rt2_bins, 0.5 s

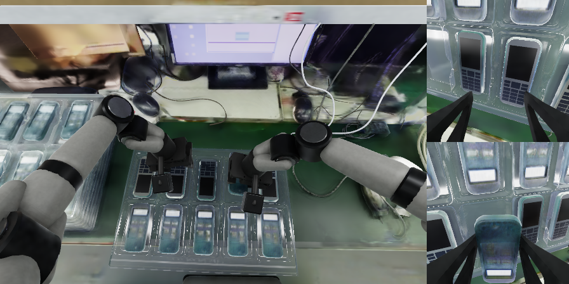R 416 16 75, -6 28 -96, 10 96 27, 53. L 460 178 75, -6 -28 -96, -5 96 -28, 67. Camera 194 78 700, 48 1 -88, 1 -100 -1

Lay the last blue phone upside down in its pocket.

0 122 127 161 193 146 117 137 119 104 158 64 145 145 50
